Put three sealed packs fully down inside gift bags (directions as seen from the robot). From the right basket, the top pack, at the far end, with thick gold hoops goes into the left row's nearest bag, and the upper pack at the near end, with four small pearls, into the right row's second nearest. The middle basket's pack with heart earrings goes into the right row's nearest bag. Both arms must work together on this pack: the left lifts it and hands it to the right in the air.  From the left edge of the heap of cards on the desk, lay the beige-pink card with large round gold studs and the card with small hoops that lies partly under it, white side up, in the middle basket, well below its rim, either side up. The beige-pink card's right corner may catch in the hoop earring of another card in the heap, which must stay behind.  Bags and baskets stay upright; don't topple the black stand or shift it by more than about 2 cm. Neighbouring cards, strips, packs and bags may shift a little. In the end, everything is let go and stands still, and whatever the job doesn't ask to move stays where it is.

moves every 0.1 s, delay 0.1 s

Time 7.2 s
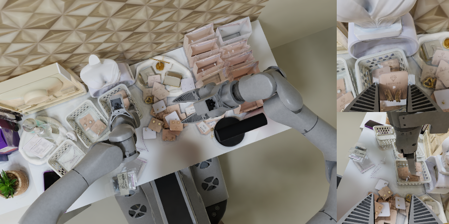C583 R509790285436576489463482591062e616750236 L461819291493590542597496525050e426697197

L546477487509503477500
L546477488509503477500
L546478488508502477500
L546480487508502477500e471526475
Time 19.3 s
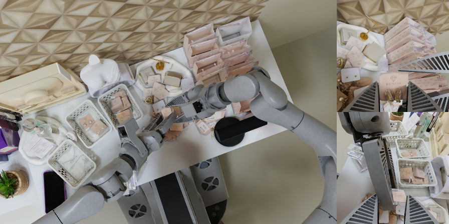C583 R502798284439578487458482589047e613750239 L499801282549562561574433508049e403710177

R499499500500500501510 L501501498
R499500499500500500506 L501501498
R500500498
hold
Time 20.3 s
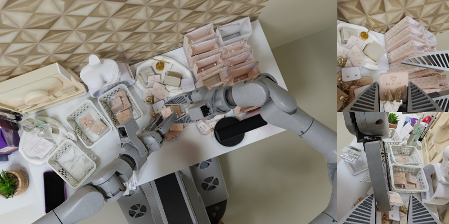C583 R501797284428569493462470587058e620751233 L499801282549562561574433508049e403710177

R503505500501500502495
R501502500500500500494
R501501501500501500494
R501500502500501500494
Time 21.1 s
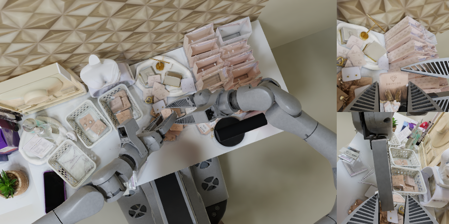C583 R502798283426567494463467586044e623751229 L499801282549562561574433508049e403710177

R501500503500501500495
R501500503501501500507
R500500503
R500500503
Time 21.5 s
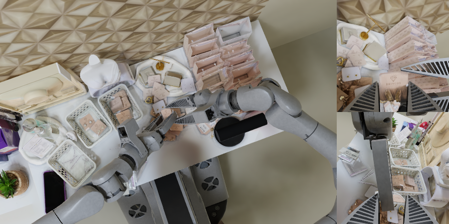C583 R502798283426566494463466587044e623751229 L499801282549562561574433508049e403710177

R500500502
R500500502
R500500503
R500500503
R500500502
R500500503
R500500503
R500500502
R501500503
R500500503
R500500502 L501500500500500500514
R500500502 L501500500500500500512
L501500499500500500508
L502500499
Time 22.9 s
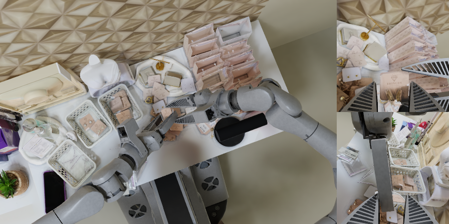C583 R502798284425566494463466587044e623751229 L499801282549562561574434508058e403710176

L502499499
L502500499
L494491490
L486483481
R509498505497508496500 L470494486495498509500
R517496510494516492500 L458511496491495518500
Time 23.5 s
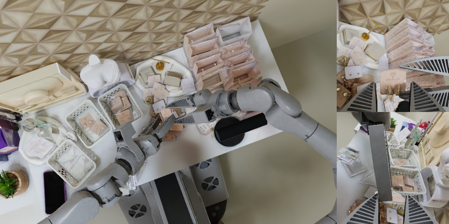C583 R503798285426568497467468589044e624749229 L494799276546566559577437511060e402707174

R522492508491521490500 L453518509491494523500
R523491508491522490500 L454523514491493524500e520488530
R524491508491523489500e491496511 L455526515491493525500e527490537
R523491508491523489500e483500517 L458530511489493524500
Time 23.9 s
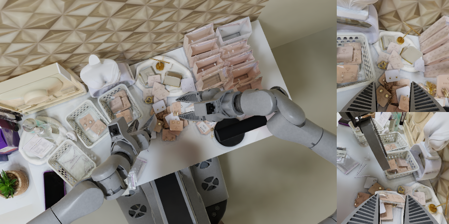C583 R511794289436576509490480598044e624746230 L477807279520583552590464524060e408701180

R521499502489522490500 L457528512489494524500
R520496504489522490500 L457526514490494524500
R515492506492519492500 L469525511493495518500
R510492506494515494500 L482523507496497511500e536497525
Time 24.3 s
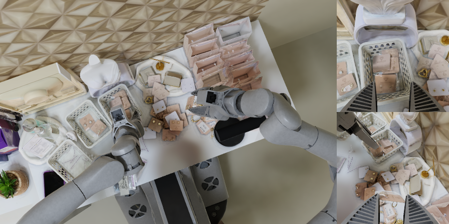C583 R520794291452587515520494598044e617743237 L461818284487591540594498535060e422699195

R514484517497517495500 L490514503498498505500e526490513
R516475525499519495500 L497496509
R516476528498521495500e490449507 L498493507
R515478529498522495500 L497497504
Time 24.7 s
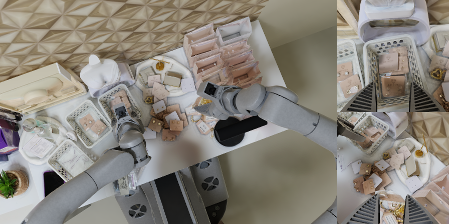C583 R528795294467593516547501588044e613725242 L459823284480591536593506536060e431697200

R513482532498524495500 L497498503e511489501
R516493529496525495500 L498498502e513487501
R517497531496526495500 L500494505
R515496533497526495500e479472506
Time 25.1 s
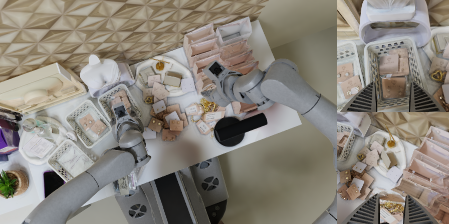C583 R534793304479596519572501570044e607715244 L458823285480591537593505536060e433695201

R513496530497523496500e478474506 L497502499
R510493529498521497500 L498502499
R505496518500512498500 Le508493501
R500498508501503499500 Le507494501
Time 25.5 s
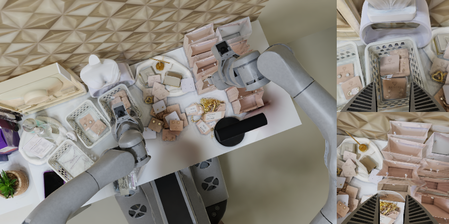C583 R540792314491598519590500544044e600708247 L458823284480591536593506537060e433695201

L501497502
hold
hold
hold
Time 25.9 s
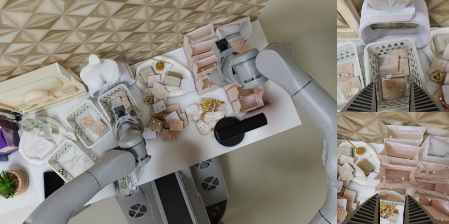C583 R540792315491598520590499543044e599707247 L458823285480591537593506537060e435693201

hold
hold
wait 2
R502510499497500499500 L498513502
R503519498494500497500 L497526503
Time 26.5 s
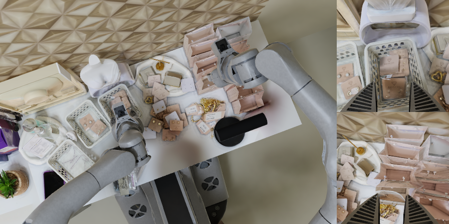C583 R539792315491598519590500543044e598708248 L458823285480591537593505537060e435694201

R502526499494500496500 L498531502500499501500
R500527501495500497500 L500529501
R498526502495499498500 L501525500
R498526502495499498500e472514509 L501523499
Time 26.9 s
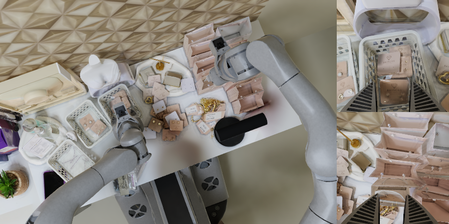C583 R540802316495599511590500543044e589712251 L457835286479591537592506538060e437700205

R498526500496500498500e478511506 L501514499
R499522501 L501506499
R500521501499500498500
R500521501
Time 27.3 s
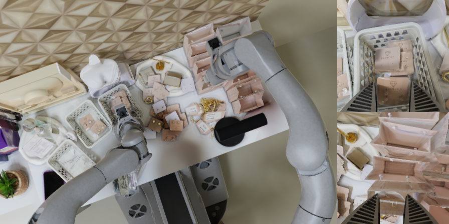C583 R540811316498600507590499543044e583717253 L457838286479591536592506538060e437703206

R498520501499500500500
R498520501499499500500
R499513500e492503501
R498505499e496498500
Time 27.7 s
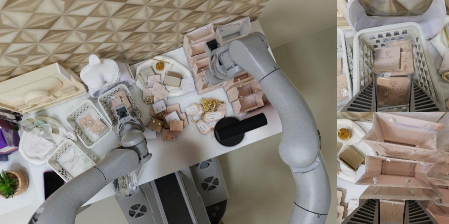C583 R540818315498600505590500543044e581721254 L457838286479591536592506538060e437703206

R498499503
R498498503
R499499502
R499499502
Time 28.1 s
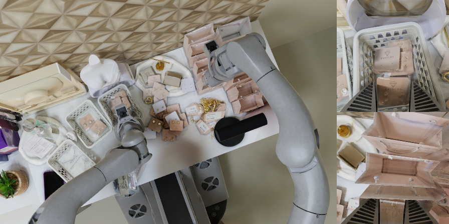C583 R540818316498600505590499544044e580721254 L457838286479591537592506538060e437703206

hold
hold
hold
R500500500500501500514 L500500500499500500495
L500500500500500500495
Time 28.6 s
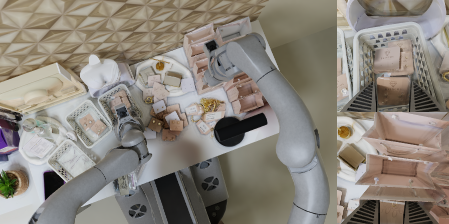C583 R540818316498600506590499543049e580720254 L457838286479591537592506538058e437703206

R499500499499500500496 L500501499500500500494
R500500500499500500495 L500501498499500499494
L500500499499500500495
L500500499500500500495
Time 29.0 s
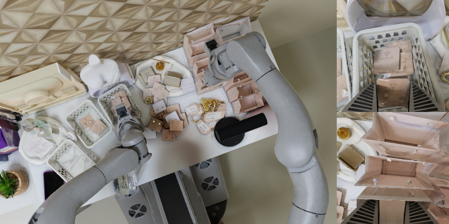C583 R540818316498600505590499543046e579721254 L457838286479591537592506538056e437703206

L500500499500500500507
hold
L499486500
L499472500
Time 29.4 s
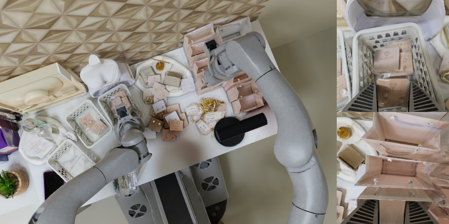C583 R539818316498600505590500543046e579720254 L457837286479591536592506538056e436701205

R501485500e501487499 L504460501500501497500
R501471500e499478498 L509456501501502495500
R498458502503500501500 L522459500502504486500
R497455502504500502500 L535465499502507478500e461493472
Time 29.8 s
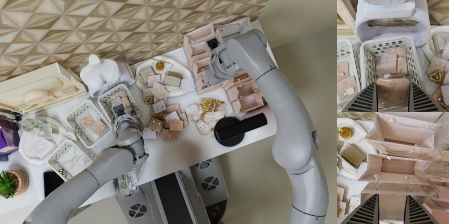C583 R540810315499600505590499543046e582714252 L462822285490592537594497535056e431695199

R499453499509499505500 L538471498501508475500e457506472
R500453496514498507500 L537478497501508475500
R492461485513488510519e566475472 L538482496501507474500
R483472476510479510519 L538480498501507475500e473525485
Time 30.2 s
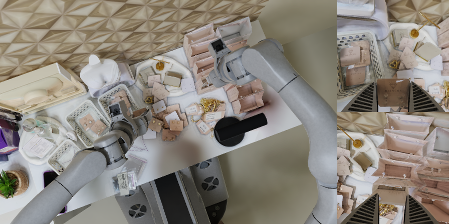C583 R539796314493598517588498548050e594703247 L477812285523589538591466524056e419696191

R480485470507475508511 L538480498501508475500e477531490
R480493468505474506500 L536487494500508474500
R481497468504473506500 L533489494500507477500
R482500469503473506500 L529489496500506481500
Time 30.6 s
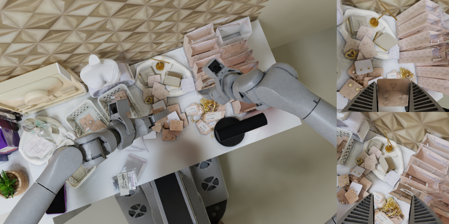C583 R531789304475594522565499576064e610705240 L494803284558574535575435513056e411705187

R482503471503473506500 L515495498500503490500
R481502474504473507500 L503501499e497511499
R479501478505473509500 Le496508498
R479500481505473509500 L498505498
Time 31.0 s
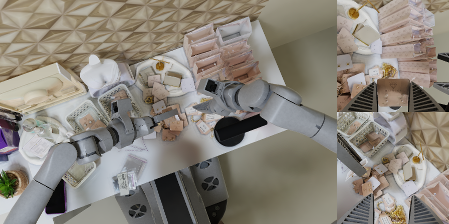C583 R524789294460590515531497595064e618712236 L500800284568565533566426510056e411710188

R480502483505473509500 L498504499
R479501485505474510500 L498501501
R480502485505474510500
R482503487505474510500
